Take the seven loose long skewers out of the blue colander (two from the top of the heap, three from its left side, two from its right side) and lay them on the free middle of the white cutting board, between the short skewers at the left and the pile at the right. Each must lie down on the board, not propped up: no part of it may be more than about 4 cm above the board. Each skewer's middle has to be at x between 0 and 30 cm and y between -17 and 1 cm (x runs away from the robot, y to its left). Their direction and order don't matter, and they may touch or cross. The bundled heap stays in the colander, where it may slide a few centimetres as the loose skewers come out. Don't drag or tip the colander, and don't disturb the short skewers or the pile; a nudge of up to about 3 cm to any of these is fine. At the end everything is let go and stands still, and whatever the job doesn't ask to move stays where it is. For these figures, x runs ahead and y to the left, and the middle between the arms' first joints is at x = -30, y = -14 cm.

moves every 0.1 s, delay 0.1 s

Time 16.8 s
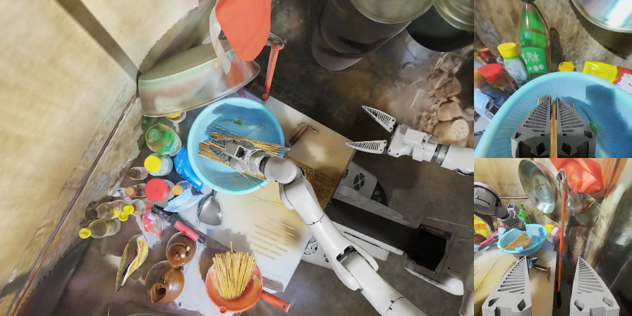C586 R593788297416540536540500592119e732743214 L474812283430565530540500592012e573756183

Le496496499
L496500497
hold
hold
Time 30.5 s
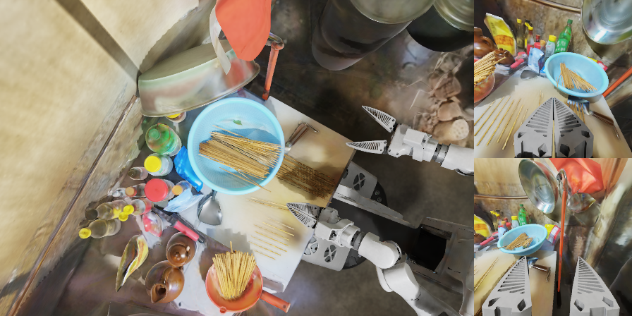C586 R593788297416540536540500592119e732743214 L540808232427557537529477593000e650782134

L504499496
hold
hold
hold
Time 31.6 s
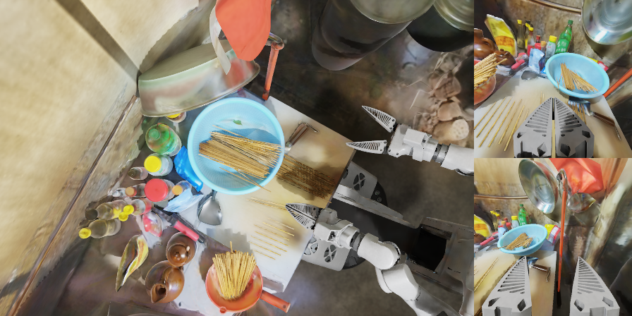C586 R593788297416540536540500592119e732743214 L538808231427558537530479593006e647783137

L468497507494504497500
L477495507497503498500
Re500500500 L490496505e485502513
L493499509498502498500
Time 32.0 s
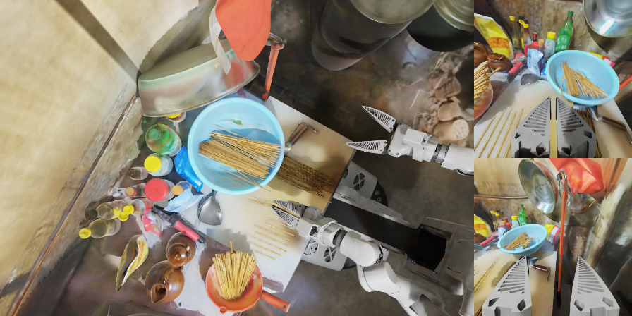C586 R593788297416540536540500592119e732743214 L528808233431563535533485593012e635786149

L491501512495502497500
L490498515496502498500
L492498510
L495500506498501499500
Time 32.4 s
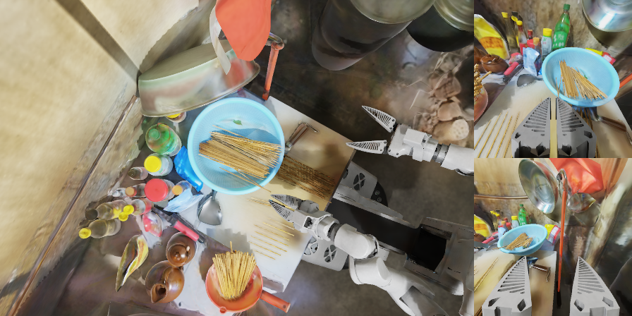C586 R593788297416540536540500592119e732743214 L526808237434567534535488593012e628786155

L498501507
L495500505498501500500
L498500506498501499500
L499500507
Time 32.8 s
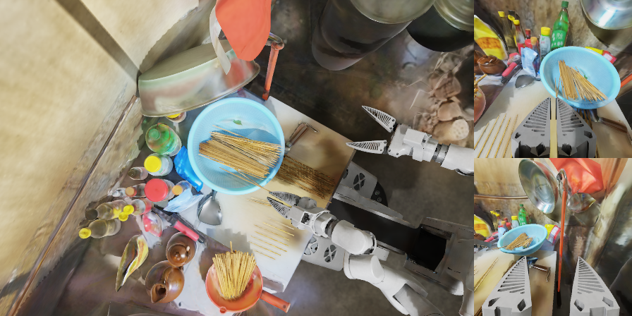C586 R593788297416540536540500592119e732743214 L525808239435568533536489593012e623786156

L500500508498502499500
L500500507
L499500504
hold
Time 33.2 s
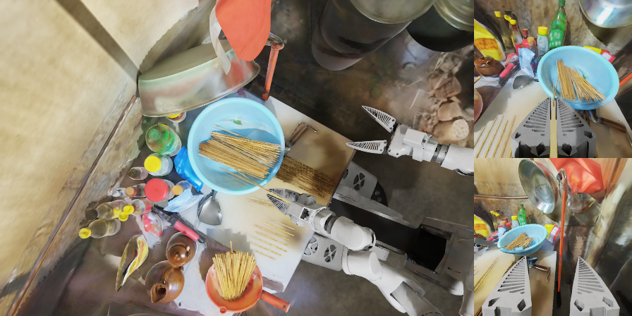C586 R593788297416540536540500592119e732743214 L524808242435569533537490592012e621786157

hold
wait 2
L497506503
L494512505
L494512504
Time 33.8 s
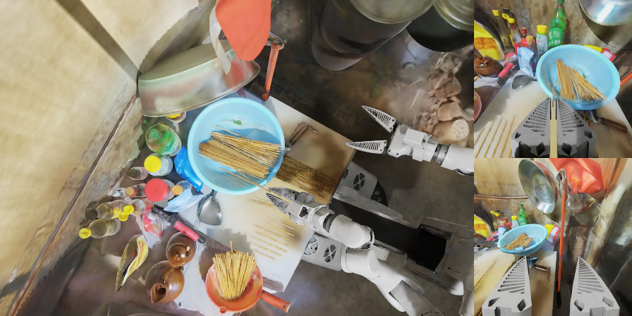C586 R593788297416540536540500592119e732743214 L524810243436569533538491592012e620786158

L496511502e504501496
L498509502e507501499
L501508503
L501505502
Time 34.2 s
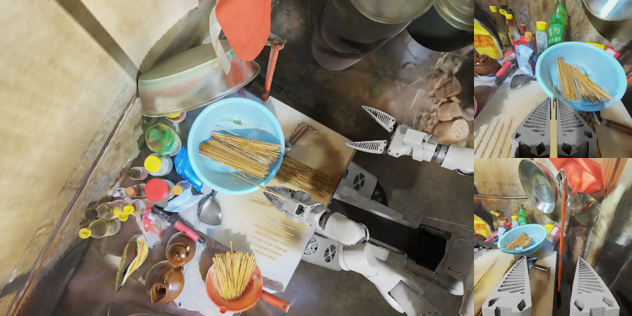C586 R593788297416540536540500592119e732743214 L522814244436569532538492592012e620786157

L500503501
L500502501501500500487
L500501500501500500487
Le505500501
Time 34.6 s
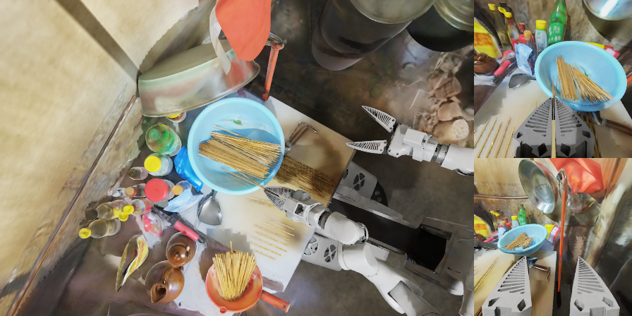C586 R593788297416540536540500592119e732743214 L522814244436569533538491592003e620786157

Le504500502
L502501501
L500495497501500503497
L497488494502500506497
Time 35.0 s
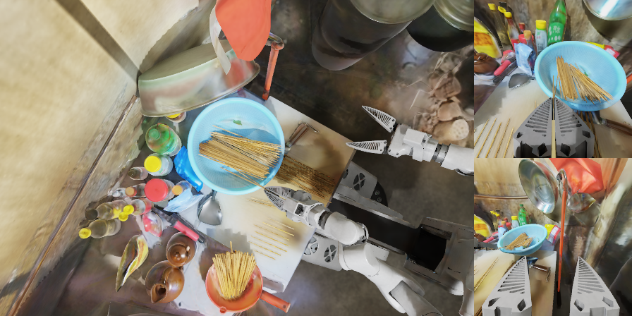C586 R593788297416540536540500592119e732743214 L522814244435569533538491592003e621786156

L496486493503500507497
L496486492503500507497
L498492494501500504497e508501491
L499497497e506500501
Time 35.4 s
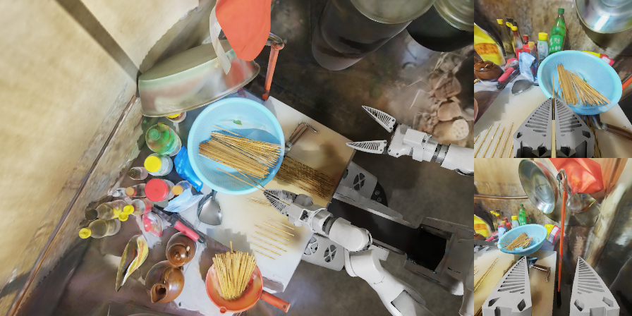C586 R593788297416540536540500592119e732743214 L521809242430562536538491592003e622787149

hold
hold
hold
hold
hold
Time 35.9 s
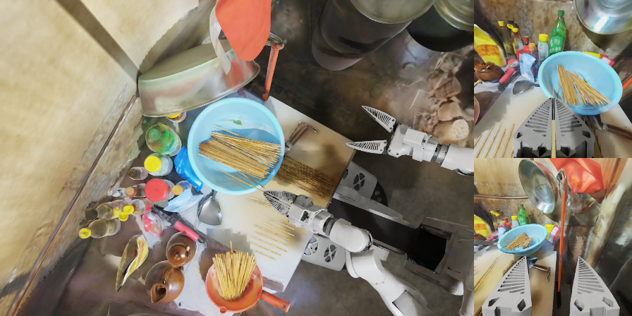C586 R593788297416540536540500592119e732743214 L521809241430562536539491592003e623787149

hold
hold
L503488497502498501497
L505477494504497502497
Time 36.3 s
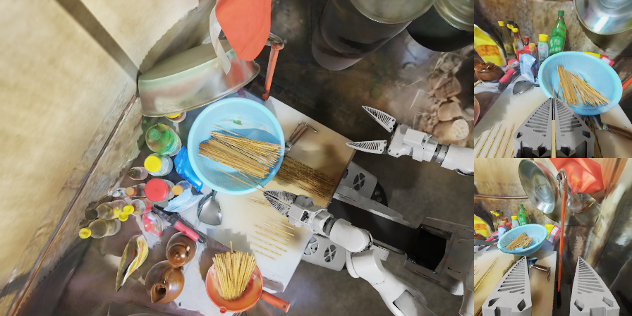C586 R593788297416540536540500592119e732743214 L521808241429561536538490592003e624787148

L515473484508495504497
L524474474510493505497
L527491470508494504497e552492460
L527506471506496503497e551486456
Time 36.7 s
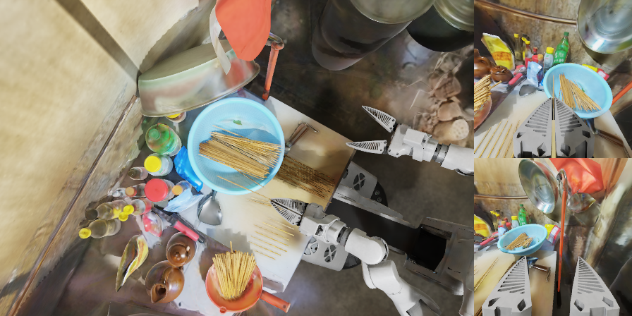C586 R593788297416540536540500592119e732743214 L526797234423552536532482593003e635786141

L528512474505496502497
L527515474505496502497
L526517474506496503497
L525518475506496503497
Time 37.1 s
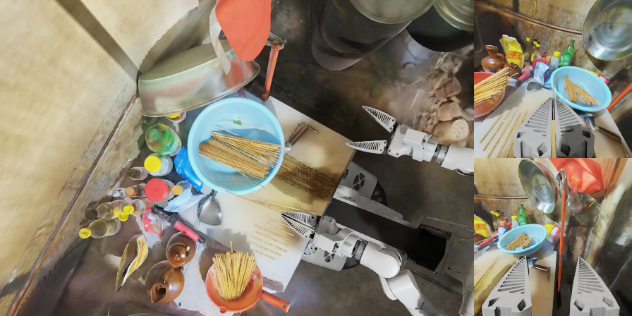C586 R593788297416540536540500592119e732743214 L536799223418545535527475593003e652779124

L522527481504498501497
L517535486502499500497
L512535486
L507535492
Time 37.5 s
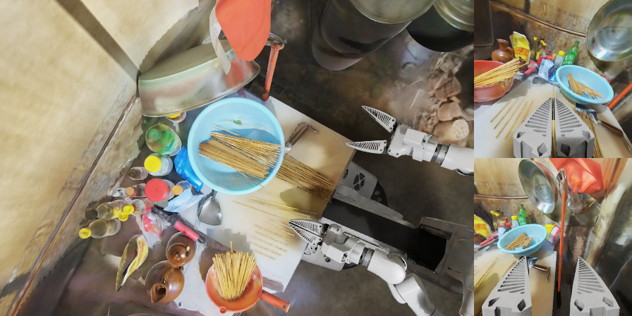C586 R593788297416540536540500592119e732743214 L543810216416541535524471592003e660771113

L502535496e503501504
L499532498e502503507
L499521499
L498516499
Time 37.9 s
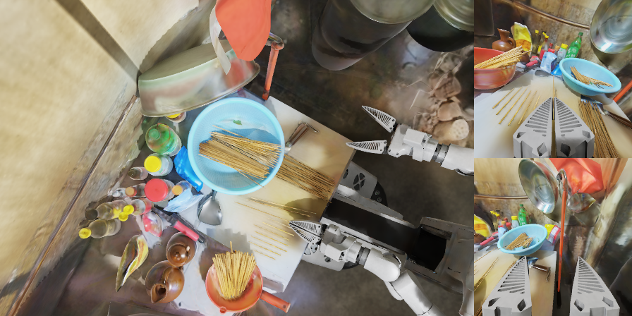C586 R593788297416540536540500592119e732743214 L545823215416542535524471593003e661770113

L498515499
L498514499
L497511499
L497507499
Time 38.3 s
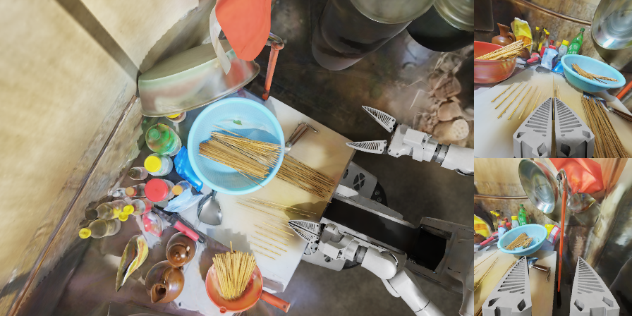C586 R593788297416540536540500592119e732743214 L545829215416542535524471593003e661771114

L498505500
L498505500
L498505500
L499505500
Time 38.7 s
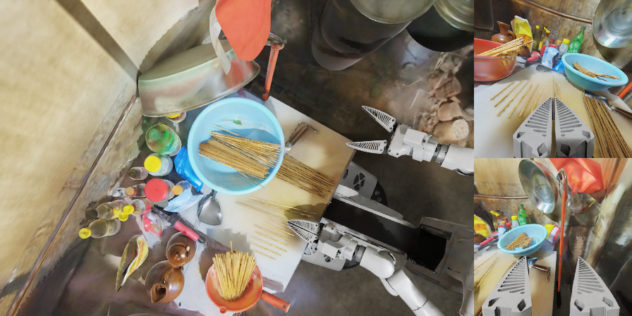C586 R593788297416540536540500592119e732743214 L544832215416542535524471593003e660771115

L499505499
L498505499
L498503500
L498501500501499500514
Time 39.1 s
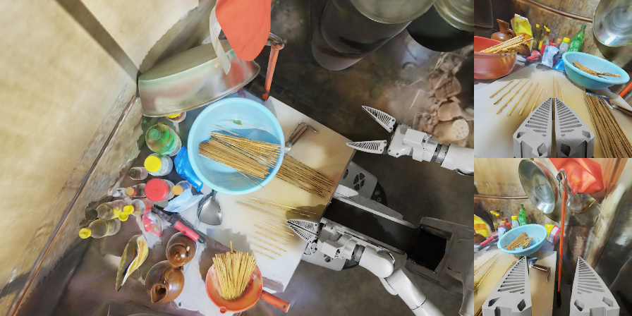C586 R593788297416540536540500592119e732743214 L544834215416542535525471593003e660772115

L499500500501499500509
L499500500500499500507
hold
hold
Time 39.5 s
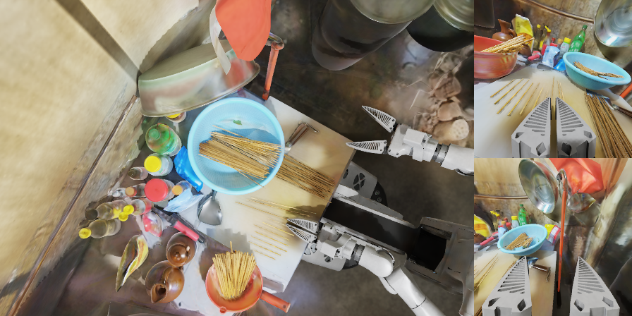C586 R593788297416540536540500592119e732744214 L544834215416541534524471593011e660772115

hold
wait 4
R489502500499500499460 L500487500499504501500
R478505501498500498460 L500475500497508501500
R467504501497499499460 L500469493496510501500
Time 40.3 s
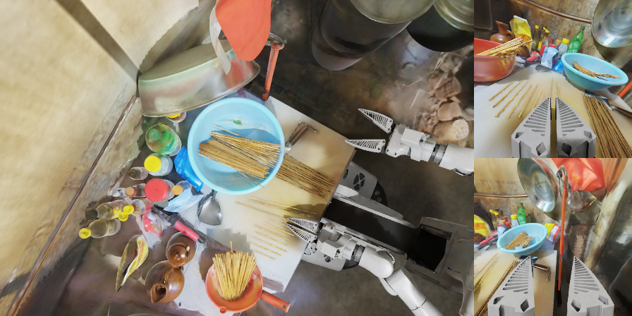C586 R592789297417542536540500592099e731745215 L544832215416541536525472593011e659772115

R462503502497499499460 L500469490495511501500
R460502501497500499460 L501469489495511501500
R473499501499500500472 L502481494497507501500
R474501503499500499487 L502482492497507501500
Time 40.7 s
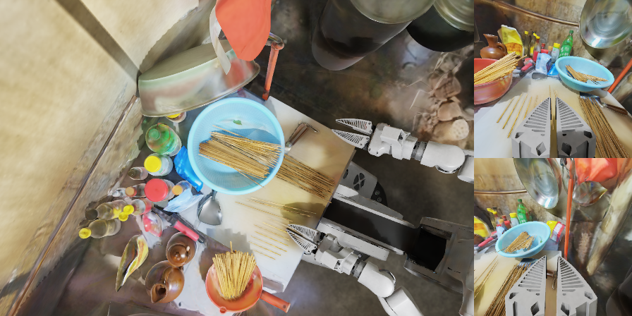C586 R577792297418546534540504592022e715766223 L542818211421542545539479590011e656764101

R469506502498499498500 L499476487496509500500
R462505502497499498500 L500470486495511501500
R474501502 L503482493497508501500e500483485
R473500502498500500500 L504483494497507500500e501483487
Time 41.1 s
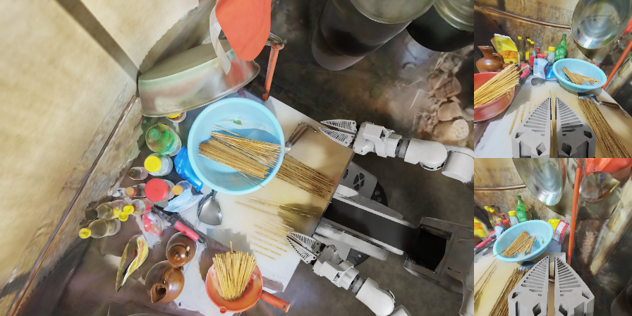C586 R566795297419550531539506592012e700778230 L541809206426543551549484586011e654756092

R468505501497500498500 L500476487496508500500
R462506502497500498500 L501470488496511501500
R474501502 L503483494497508500500
R475502502498500499500 L504489497498505500500
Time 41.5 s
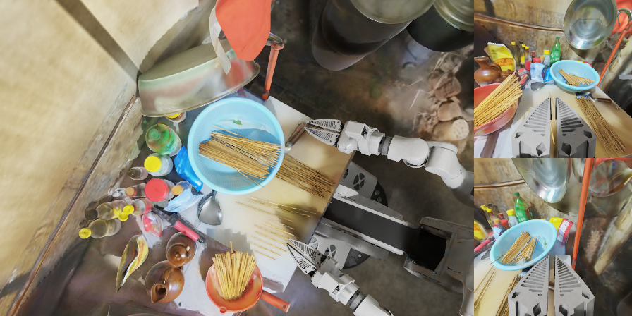C586 R555797298420552529539508592012e683783234 L540799201431545556558489580011e653748086

R469507501497500498500 L502487495498505500500
R462506501497500498500 L502485494498506500500
R474502501 L502491497498504500500
R475502501498500499500 L503498500
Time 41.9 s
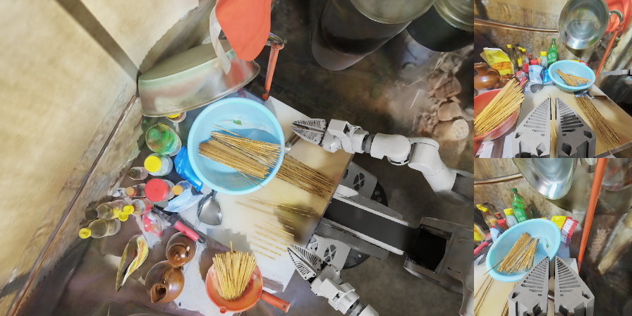C586 R543800298421556527539510591012e669785237 L540794198434547559563492577011e653744084

R469507501497500498500 L502499501
R463508500496499498500e466500521
R474503498497499498500e479502527 L501499501e495494496
R478504507499501497500 L501499501e494493495
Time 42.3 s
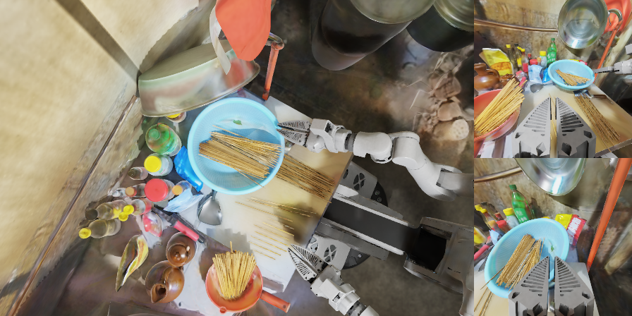C586 R531802297422558524539514591012e658785241 L540794198435547560564492576011e652743083

R471507506498500497500
R464508503497499498500
R475503501
R474502499498500499500
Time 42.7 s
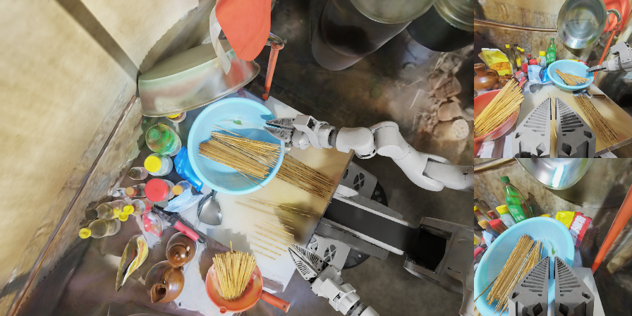C586 R521806299425562522539515591012e648783249 L541794199435547560564492576011e651742082

R468507498497500498500
R462507500496500498500
R474502501 Le495495496
R474501501498500500500e481492512 Le495494496
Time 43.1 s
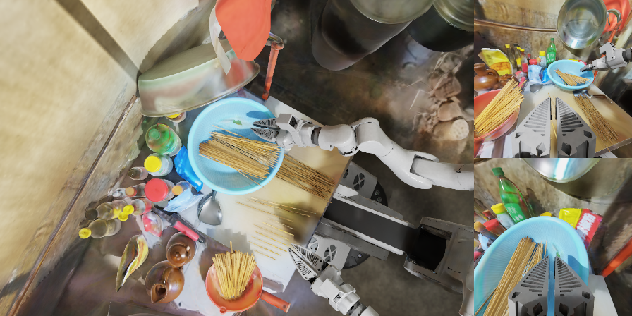C586 R510809298427565519540518590012e637779251 L541794198435547560564492576011e651742082

R469506501497500499500e477488515
R464508502497499498500
R475503501
R477503500499500499500
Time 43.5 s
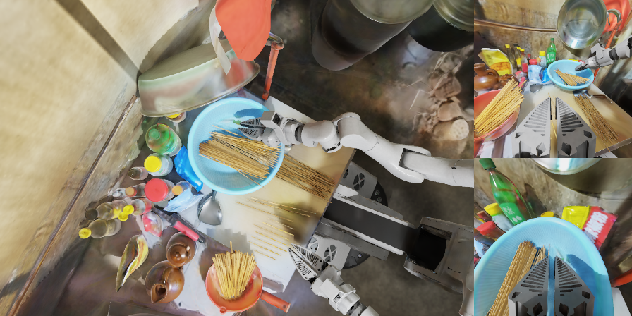C586 R499813299428568516540521589012e629775255 L541794199435547560564492576011e650741081

R476508500499500499500
R476507500498500499500
R481505502 Le495494496
R488501501e494495511 Le495494496
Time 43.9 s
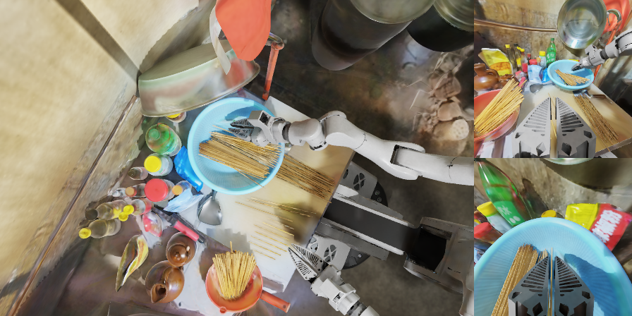C586 R490816299430569515540522589012e623771257 L541794198435547560564492576011e650740081

R491504501e499498511
R494507506
R494507503
R495505501
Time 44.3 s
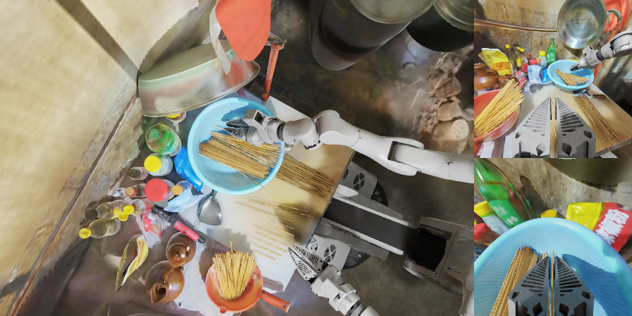C586 R487819300430569515540522589012e621769260 L541794198435547560564492576011e649739080

R496504501
R496503502
R496504502 Le495494496
R496504502 Le494494496
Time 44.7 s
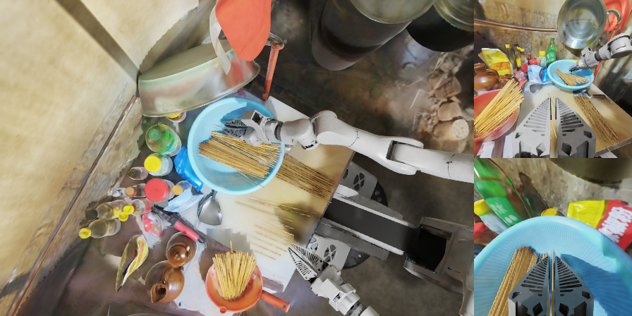C586 R486821300429569514540523589012e621769261 L541794198435547560564492576011e648739080

R497503502
R498501501
hold
hold
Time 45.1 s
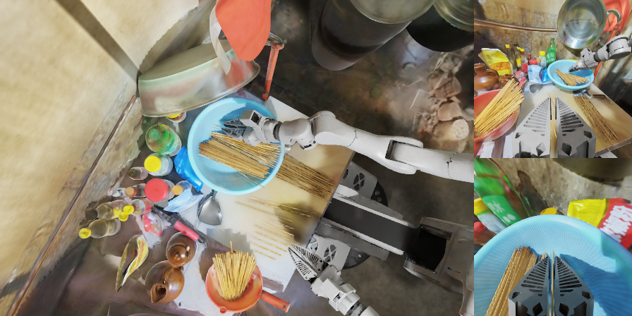C586 R485822300429569514540523589012e620768261 L541794199435547560564492576011e647738079

hold
R493506503
R487513504
R489513504
R493509502
R497506501
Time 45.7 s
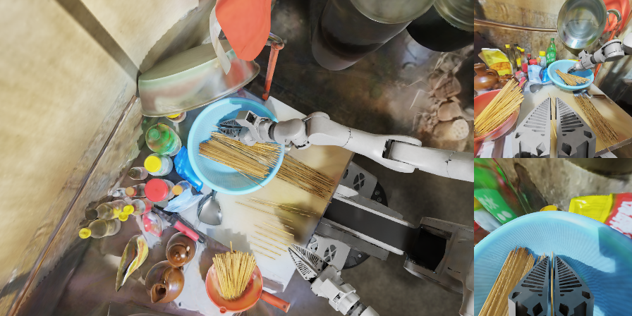C586 R481826301429569514540522589012e618767262 L541794198435547560564492576011e647738079

R498504500
R499503500
hold
R500500500500499500488
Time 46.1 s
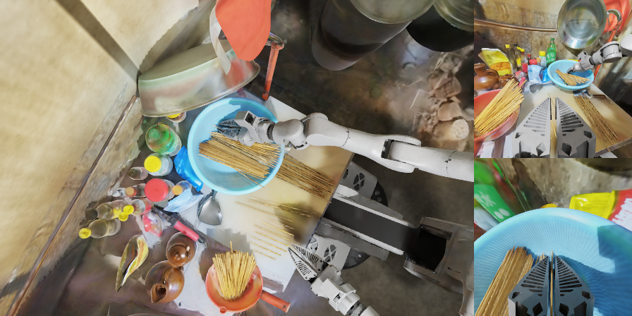C586 R481828301429569515540522589012e618766262 L541794198435547560564492576011e647738079

R500500500500499500488
hold
hold
hold
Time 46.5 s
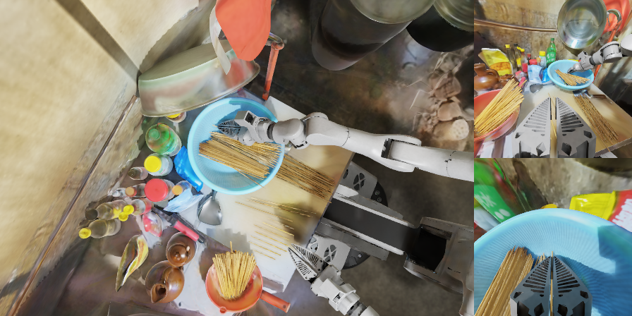C586 R480828301429569514540523589002e618767263 L541794198435547560564492576011e647738079

R497492500501496502498
R493484500502493504498
R491477503502491506498
R491475503502491506498
R494473505502495504498
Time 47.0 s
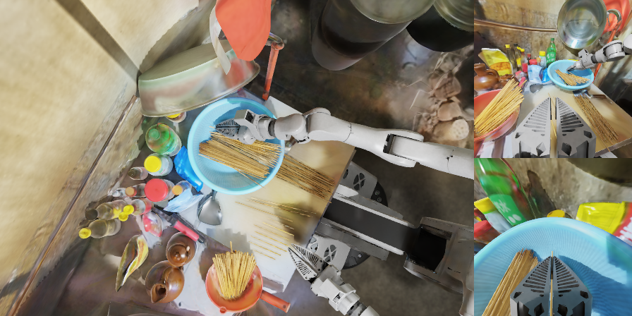C586 R478822300424565507529523593002e619767267 L541794198435547560564492576011e647738079

R496472504
R498473500
R499474501
R499483500
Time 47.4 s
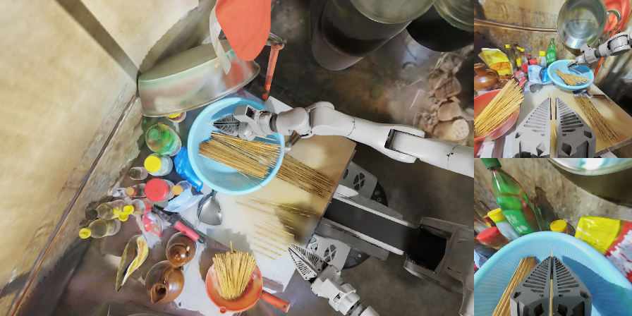C586 R477813301423563507525521594002e619766270 L541794198435547560564492576011e647738079

R499492499
R499497499
R499497499
R499498499
R499498500
R499498500
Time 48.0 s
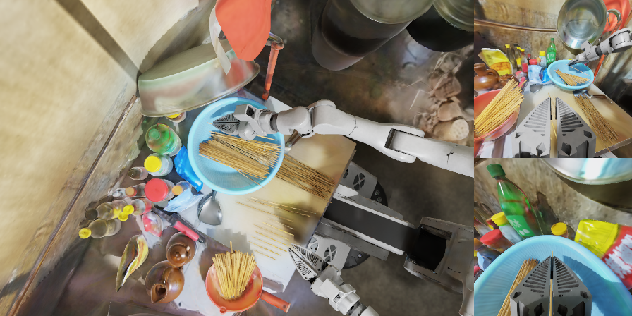C586 R477810301423563506525522594002e619766270 L541794198435547560564492576011e647738079

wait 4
R506492491
R512485482
R518490472499499501498
R521495468
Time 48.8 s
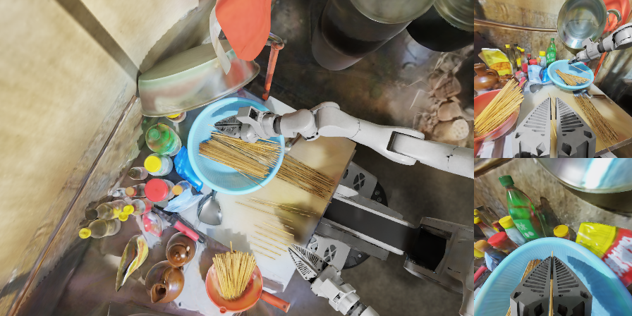C586 R479805297422562506525522594002e620768267 L541794198435547560564492576011e647738079

R523499467499500501498
R523502466
R524506467500499500498e524517484
R523507466500499500498e526516487
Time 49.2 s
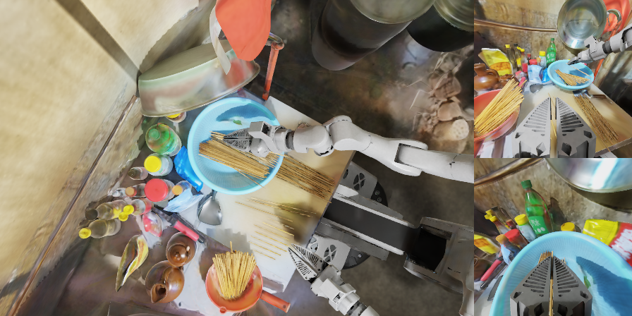C586 R487802285420560506525524594002e627774259 L541794198435547560564492576011e647738079

R515507479
R515506480500499501498
R518504472
R522506466
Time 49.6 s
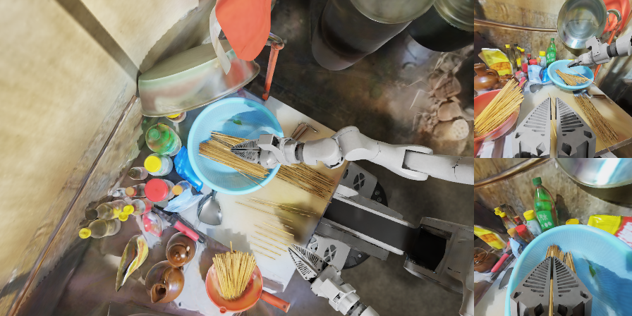C586 R494803275419559506524524594002e635778255 L541794198435547560564492576011e647738079

R514505478
R515506478500499501498e519508495
R519505473e526510493
R523506469
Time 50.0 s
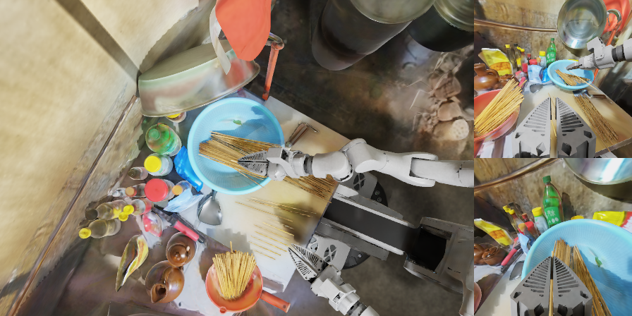C586 R500803265418558505523524594002e642781250 L541794198435547560564492576011e647738079

R515505480
R515504478499500501498
R518503473
R522505468500499501498e529506491
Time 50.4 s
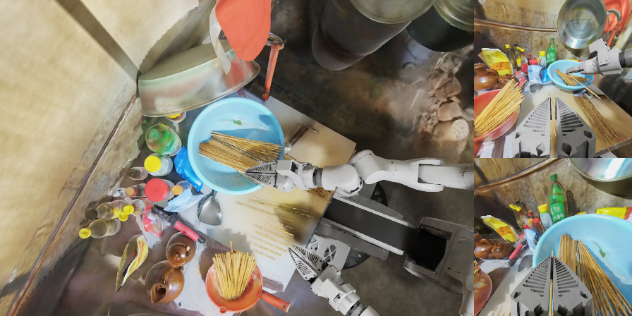C586 R507804256418557505523525594002e650784246 L541794198435547560564492576011e647738079

R514504480e519504499
R515507481
R519507474500500501498
R523508469
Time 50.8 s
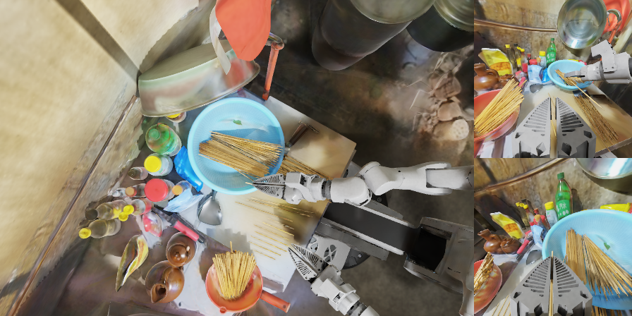C586 R512805248417556504522526594002e657785243 L541794198435547560564492576011e647738079

R515507483
R511516487500500500498
R512526485
R515534481501499500498
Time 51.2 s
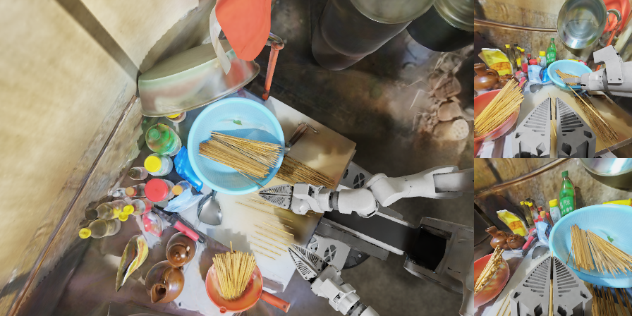C586 R518808238416554504521527594002e667786241 L541794198435547560564492576011e647738079

R510537489
R506540496
R504537499
R504527498
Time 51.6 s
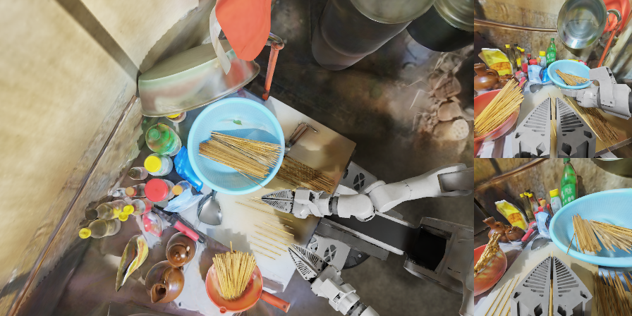C586 R520822235416554504521527594002e674786242 L541794198435547560564492576011e647738079

R503522498e506499497
R502520498e505499496
R503519498
R502515500
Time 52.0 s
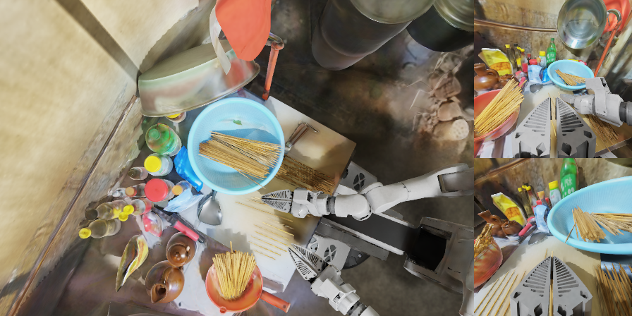C586 R521830235416554503521526594002e676786242 L541794198435547560564492576011e647738079

R502512500
R502510499
R502509498
R502509498
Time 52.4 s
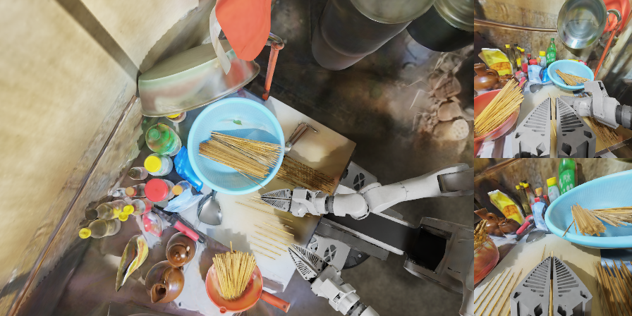C586 R521833235416554504521526594002e676786242 L541794198435547560564492576011e647738079

R502509497
R502508497
R502508497
R502506498
